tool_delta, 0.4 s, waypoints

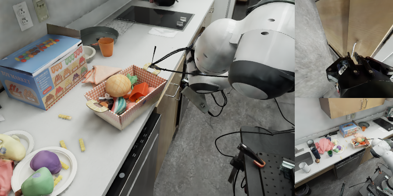R 177 704 874, -37 72 59, -74 -61 29, 24. Camera 819, 0 65 76, 100 0 0

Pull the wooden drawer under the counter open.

R497512554501498501501
